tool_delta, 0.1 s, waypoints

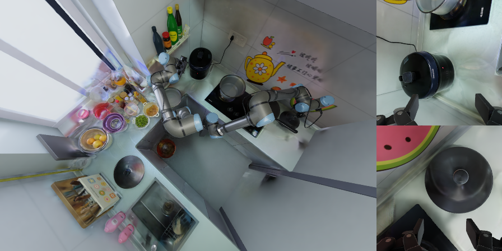R 1031 1005 386, 18 98 8, 15 5 -99, 69. L -40 810 756, 46 77 45, -40 63 -67, 88. Camera 1220, -2 97 25, 100 2 0

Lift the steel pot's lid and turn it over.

R388427469504489479499 L500500500500500500499
